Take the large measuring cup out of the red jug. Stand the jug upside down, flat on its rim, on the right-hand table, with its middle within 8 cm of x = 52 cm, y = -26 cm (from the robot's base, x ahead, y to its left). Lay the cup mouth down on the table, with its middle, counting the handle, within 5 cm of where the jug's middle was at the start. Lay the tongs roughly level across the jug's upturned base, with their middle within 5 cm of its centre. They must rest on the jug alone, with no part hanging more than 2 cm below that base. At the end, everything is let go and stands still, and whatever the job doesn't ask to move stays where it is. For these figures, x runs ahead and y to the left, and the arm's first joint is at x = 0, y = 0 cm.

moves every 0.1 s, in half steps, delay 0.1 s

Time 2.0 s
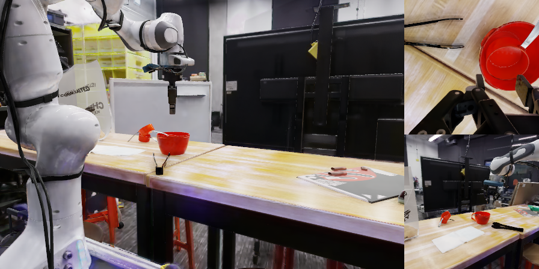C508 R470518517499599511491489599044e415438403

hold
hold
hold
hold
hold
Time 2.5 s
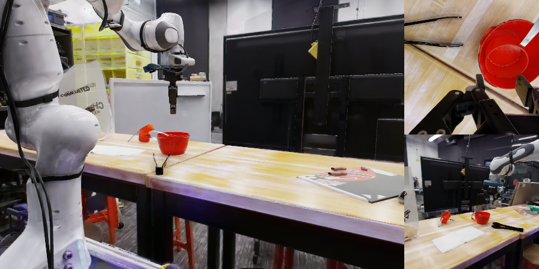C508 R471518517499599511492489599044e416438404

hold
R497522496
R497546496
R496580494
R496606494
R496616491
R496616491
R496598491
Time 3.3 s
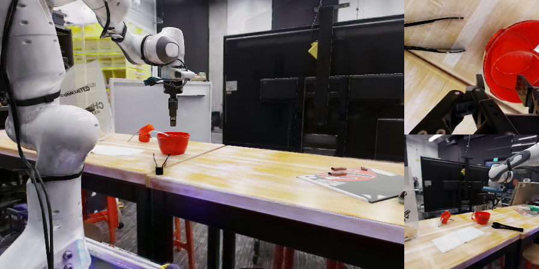C508 R471532517499600509492491599044e417438407

R495580493
R495556493
R496540496
R496524496
R496514496
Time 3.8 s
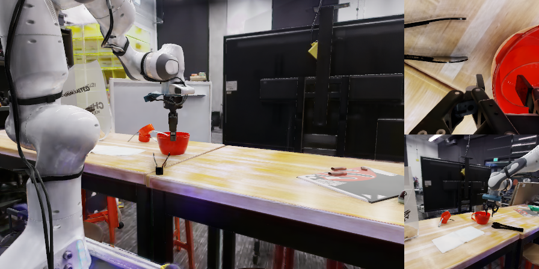C508 R471545517499600509492491599044e419439411

R496508496
R494506495
R495504493
R494502495
R494498495
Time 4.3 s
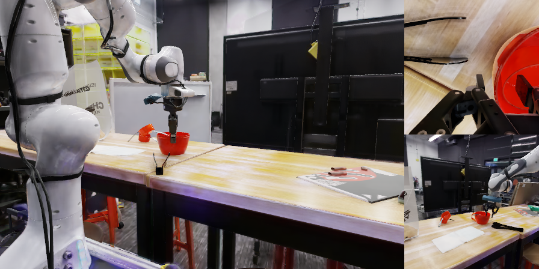C508 R471546516500600510492490599044e419439411

R495494497
R495494497
R496496500
hold
hold
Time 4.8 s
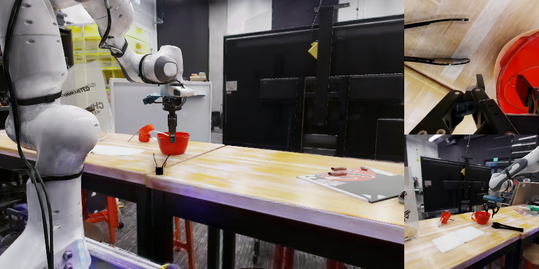C508 R470546516500599511491489599044e418439409

hold
hold
hold
R502502501499500502460
R502502501499500502460
R502502501500500500460
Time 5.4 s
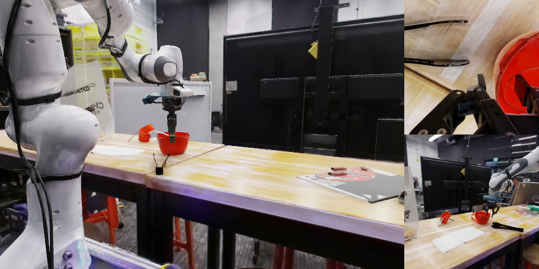C508 R470546516499599511491489599036e418439409

R502502501500500500469
R502502501500500500479
R502502501500500500489
hold
hold
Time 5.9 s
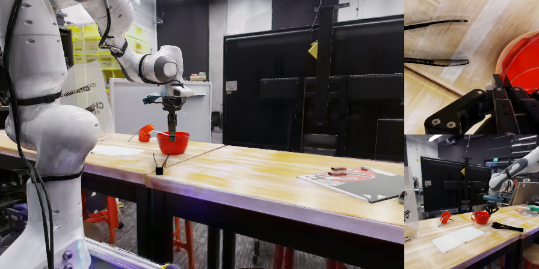C508 R470546516499599511491489599004e418439409

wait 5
R502488501
R502472501
R508454497
R513438493500498500496
R531426482500494500496
R546420472500492500496
R573426454500488500496
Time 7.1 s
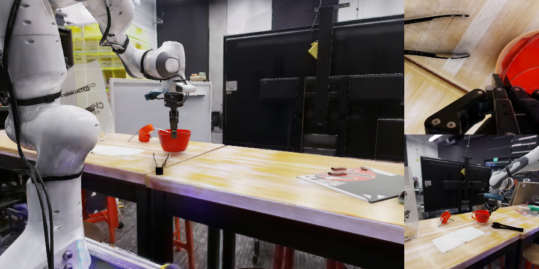C508 R472541515499599511490489599004e419439408

R594436442500484500496
R617452429498480499496
R632466421498476499496
R640474418498474499496
R646478419498474499496
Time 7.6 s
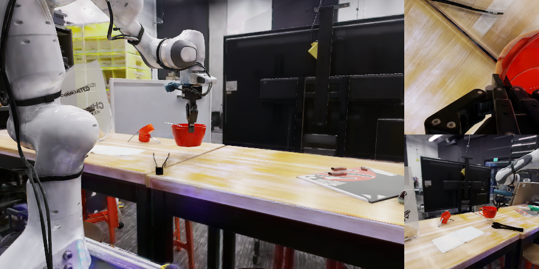C508 R492535503498599511478489597004e420439406

R647482422500474500496
R648482425499474502496
R646484428499474502496
R645484430499474502496
R634492440499476502496
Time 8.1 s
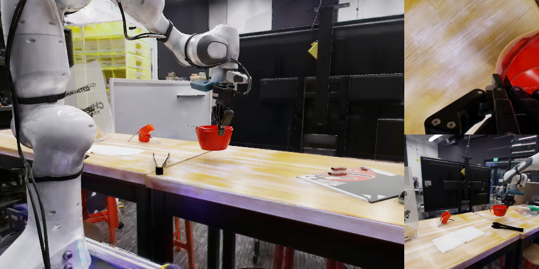C508 R519535486497599510463489592004e428440409

R621500447499478502496
R598512462499482502496
R579520473499486502496
R554528487499490502496
R536530496499494502496
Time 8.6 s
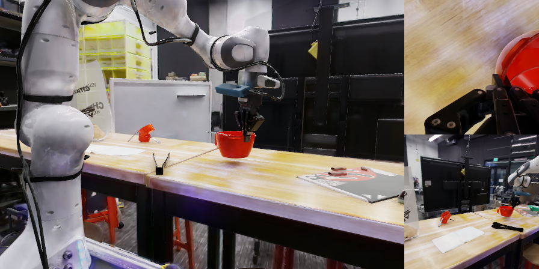C508 R538539475495599509452489587004e437442416

R523526503
R520520505
R517510506
R513504505
R512502504
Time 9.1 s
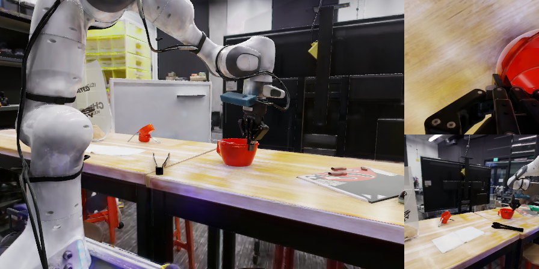C508 R540545475493599508449490586004e441444419

R512500504
R510500503
R510500503
R509500505
R507500504
R507500504
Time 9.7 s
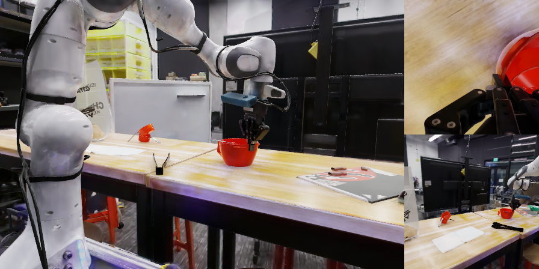C508 R541546475494599509450489586004e441444419

R505500503
R505500503
hold
R501500503500500500540
R499500502500500500540
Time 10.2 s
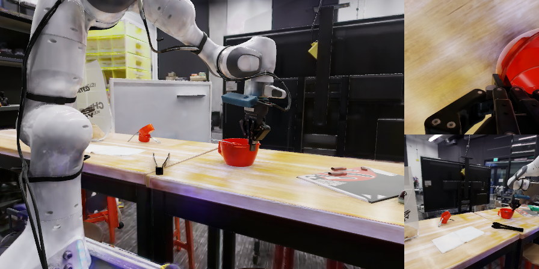C508 R541546475494599509450489586005e441445419

R497500501500500500540
R496496500500500500534
R496492498500500500525
R496492498500500500515
R495492497500500500506
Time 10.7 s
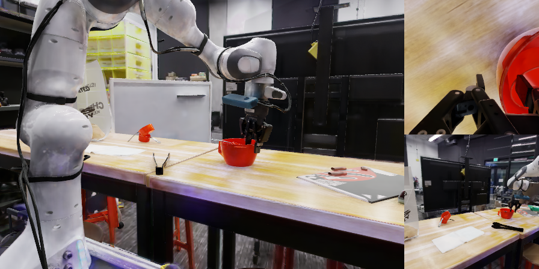C508 R542546475495599509450490586047e442445420

R495494497
R495494497
R493494496
R493496496
R493498496
R493500496
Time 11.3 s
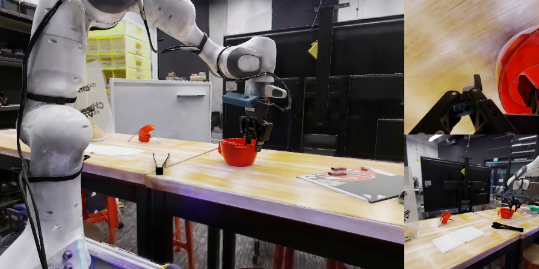C508 R542545476495599510450489586049e441445419

R493502496
R495482497
R496462498
R494440499496494498500
R496424500491490495500
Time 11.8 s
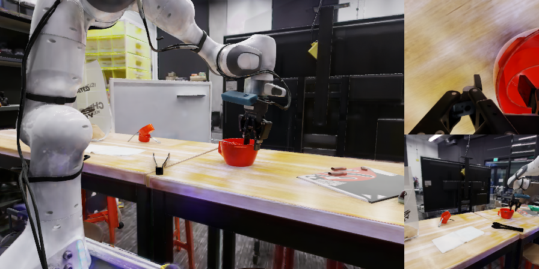C508 R541543475494599510449489586049e440444419

R489426504481476493500
R483432507471466490500
R475452514461450485500
R470470519451438482500
R466484519446428479500
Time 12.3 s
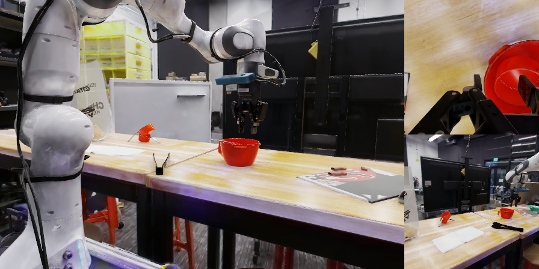C508 R537531475499600494434504575049e436442417

R463490519443422480500
R462492517443420480500
R460494513442418482500
R457494510442416482500
R454492510442416482500
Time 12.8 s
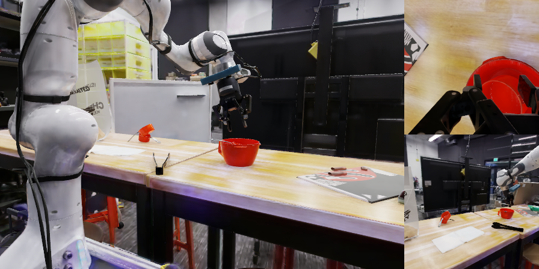C508 R529528479523590463411535529049e432442419

R453492510442416482500
R450492510439416483500
R448492510439418483500
R447492511439418483500
R447494511441416484500
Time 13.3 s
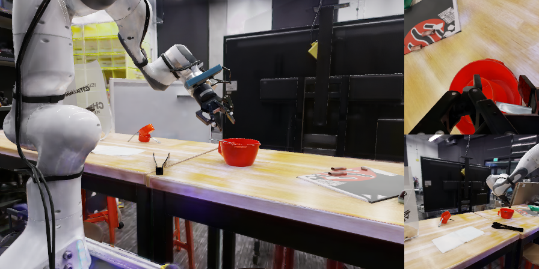C508 R521526483557567453418546467049e425440417

R447494511439416483500
R446494513441416484500
R445496515440416485500
R444498518440416485500
R442500518440416485500
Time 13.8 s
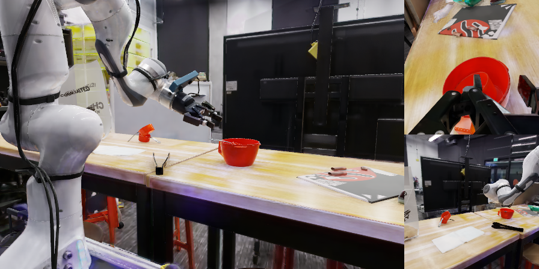C508 R513524486585541467453532418049e419439410

R440512517447424489500
R437522513453432492500
R442534509462448494500
R445542508471458496500
R452548507479472501500
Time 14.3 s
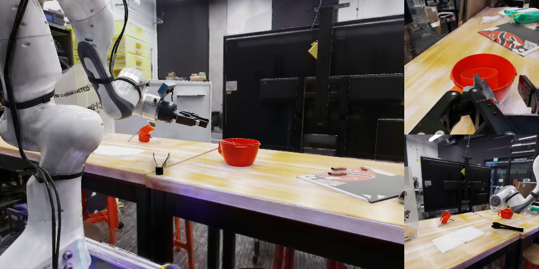C508 R504525489597525494492507401049e414438399

R458550508487482503500
R470538510493488505500
R481526511497492505500
R487520512498494504500
R490518511500494504500
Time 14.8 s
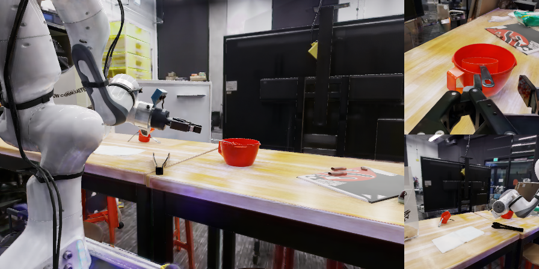C508 R499530488597524499499500400049e413438398

R490516511500494504500
R490516511500494504500
R493514510
R495512506
R498508504
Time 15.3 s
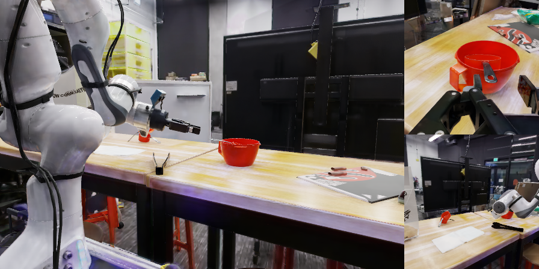C508 R498531489597525501502500400049e413438398

R501506503
R502504501
hold
hold
hold
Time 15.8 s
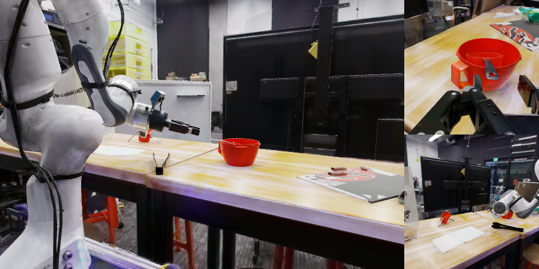C508 R498532489597526502502500400049e413438398

hold
hold
hold
R513506502
R524514501500496500500
R539524502
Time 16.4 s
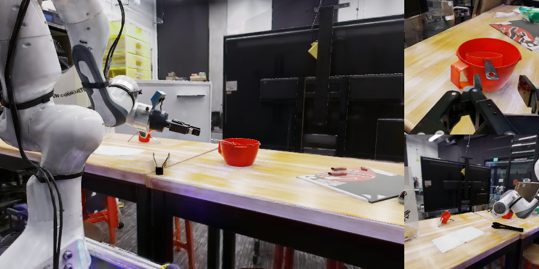C508 R498533489597526503503500400049e413438399

R554532500500494500500
R561532499
R563530500
R556522504
R552516508
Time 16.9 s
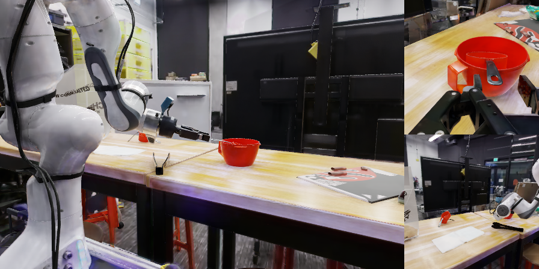C508 R507538489597525506506500400049e416438403

R542510510
R533506510
R523502507
R514500507
R511500505
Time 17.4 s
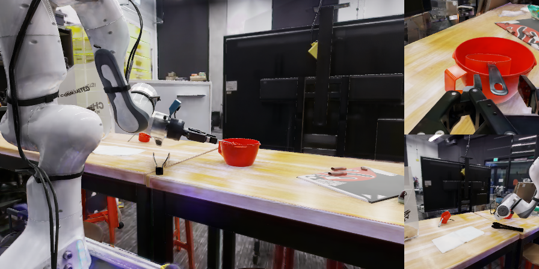C508 R513540489597525506506500400049e419438407

R509498505
R507498504
R507498504
R505498503
R504500502
hold
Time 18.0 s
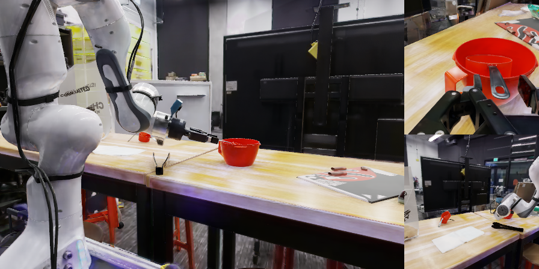C508 R514539490596526505505501400049e419439407

hold
hold
R496498503
hold
hold
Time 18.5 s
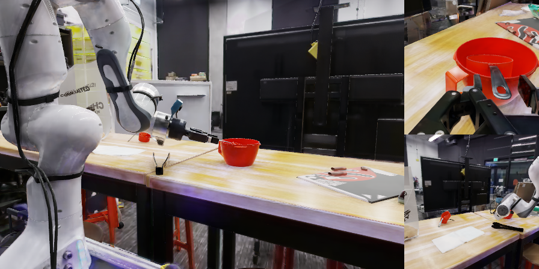C508 R514540490596526506506500400049e419439408

hold
hold
hold
R501498498500500500460
R501498498500500500460
R501498498500500500460
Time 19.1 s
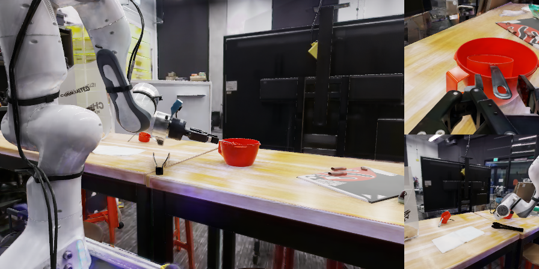C508 R514540490596526506506500400042e419439408

R500498500500500500463
R500498500500500500473
R500498500500500500477
R500498500500500500478
R500498500500500500478
R498498499
R498498499
R498500499
R498500499
R498476499
R496454500
R492420498
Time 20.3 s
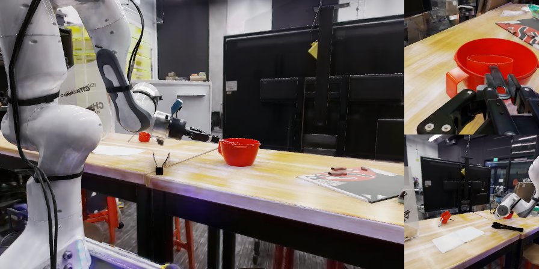C508 R514539490597525506506501400022e419439407

R488398496
R479390498509502505490
R470392503520504505490
R458414512540510509490
R449438521555514510490
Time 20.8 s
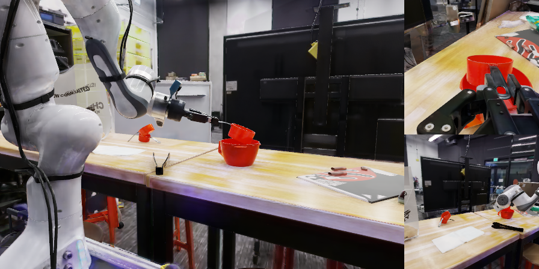C508 R513521492597525506504507400022e413438396

R441468533578520515490
R434492541593526516490
R432504546603530518490
R433510549607532518490
R434510550610534518490
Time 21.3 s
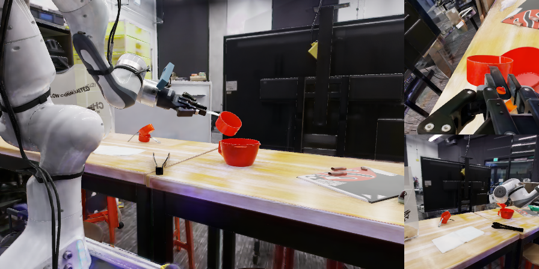C508 R501514498595531509490556418022e411439390

R436512551610536518490
R436516551609538519490
R435520552609540519490
R435526552608542521490
R434534552605544522490
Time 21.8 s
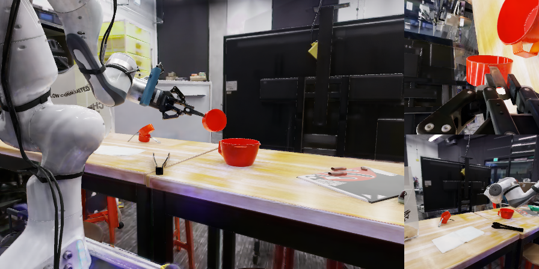C508 R489515508593535514469592477022e411439393

R434542552605546524490
R434550552604548526490
R433554553604548526490
R433556553601548527490
R431558552601548527490
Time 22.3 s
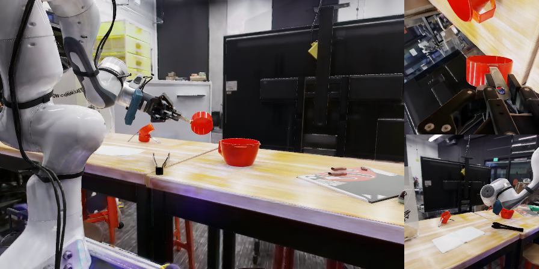C508 R476522517590540517457576548022e412438401

R431558552600550528490
R434558550595548526490
R439560545588546525490
R450566537573538519490
R460570529559532516490
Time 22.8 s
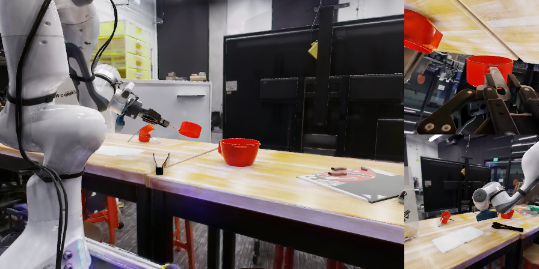C508 R463532526587545521466523591022e413439411

R473574518538524510490
R483574512523516507490
R487572507511510505490
R488568505504506506490
R487564504498502508490
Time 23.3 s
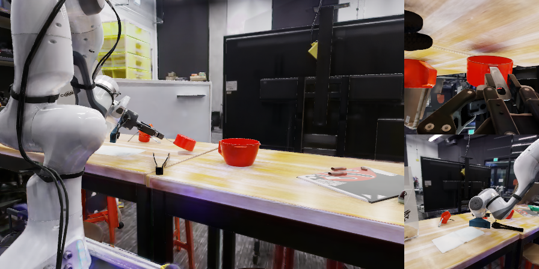C508 R458544528585549521476500597022e414440420

R484564505496500512490
R484564501495500513490
R487564500495502515490
R490558497495502515490
R493552496495504513490
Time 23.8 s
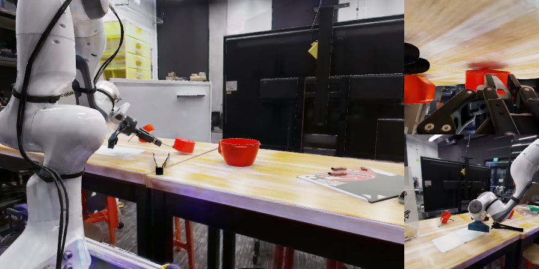C508 R456552529582553521476499597022e415441424

R497540496495504509490
R500532496496504507490
R500528496497504505490
R500526496497504505490
R500524496497504505490
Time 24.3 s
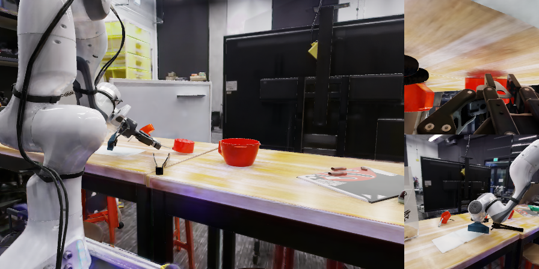C508 R455554529581555521476499597022e415442425

R500524496497504505490
R502522496496504504490
R502516496
R501510498
hold
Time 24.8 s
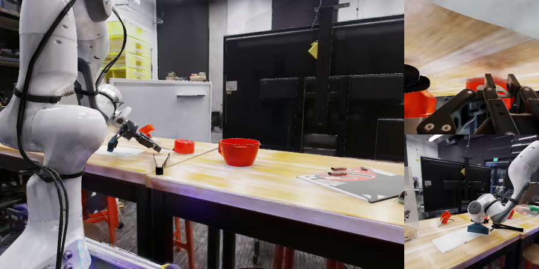C508 R455557529580557519478499597022e416442427

hold
R498494499
R498494499
R498494499501498498537
R498494499501498498537
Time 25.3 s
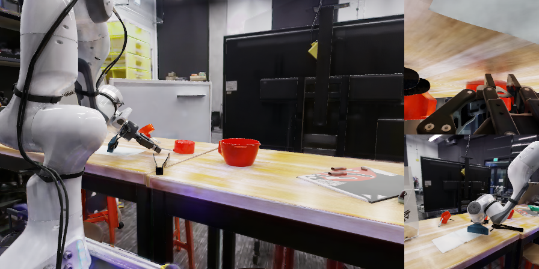C508 R455558529580558518478500598022e416443427

R498494499501498498537
R501494498501498498528
R502494496501498498519
R504494497501498498509
R504494497
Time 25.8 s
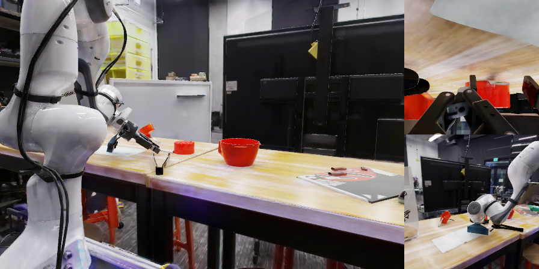C508 R455558529579558518478500597060e416443427

R504494497
R504496497
R502496496
hold
hold
hold
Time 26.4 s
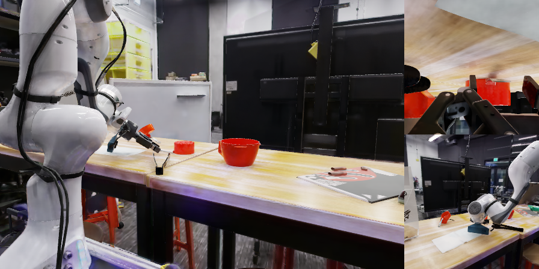C508 R455557529580557519477500597060e416442426

R496488500
R491474500497500501500
R491448500491496500500
R490428497487492500500
R498412495472488497500
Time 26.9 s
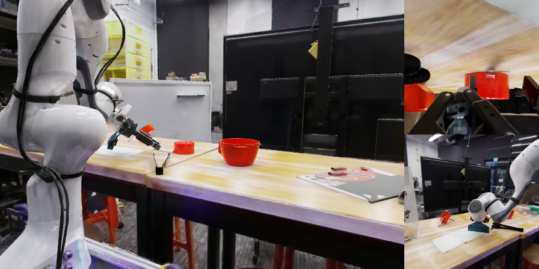C508 R455553529580557520475501597060e415441423

R508404493461482498500
R530410489440478499500
R552418486425476498500
R572436483409474499500
R583456482396474501500
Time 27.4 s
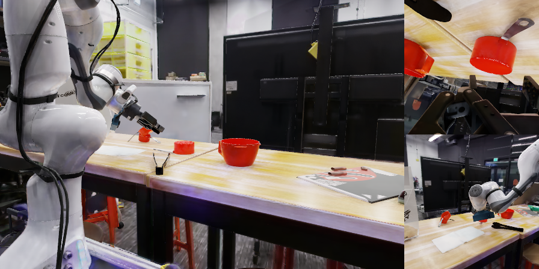C508 R460537527579560514461531587060e414439414

R590470483389474502500
R590480485384474504500
R589492489383474510500
R587502492385474515500
R586512494388474526500
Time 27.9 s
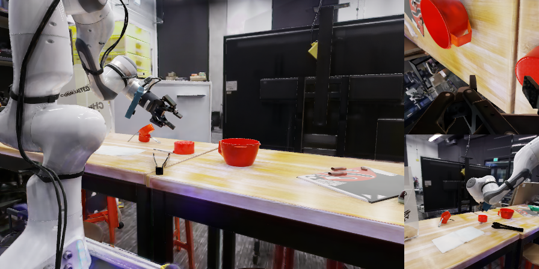C508 R478528521580559488449577539060e417440419

R586518494391474534500
R586526494394476545500
R583532495397476553500
R582538497398478560500
R581542496399480563500
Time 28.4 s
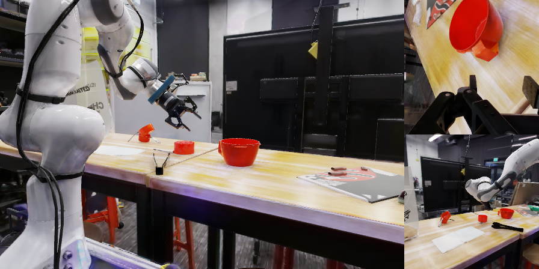C508 R495529516573558464432569474060e423445432

R574544500406482562500
R569544501411484560500
R557542507424488553500
R547538508434492547500
R525530513456498534500
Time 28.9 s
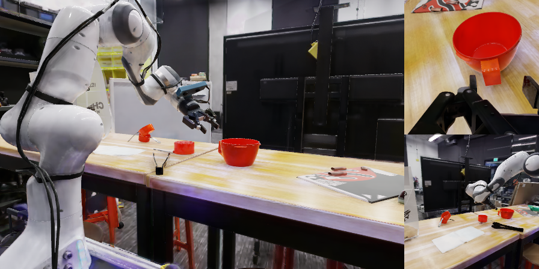C508 R511534512562553441424518437060e432454446

R508522515474502520500
R497514514487504512500
R492508512495506506500
R490508511497506505500
R489508508497506505500
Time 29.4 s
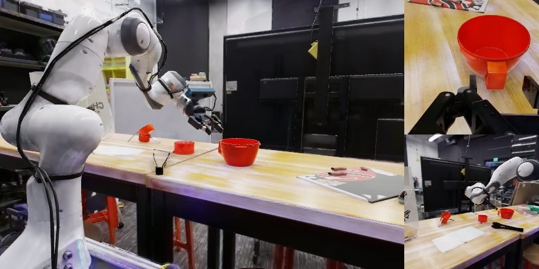C508 R514536513558550436425502434060e435460453

R489512508498506504500
R491510509
R494506508
R496502504
hold
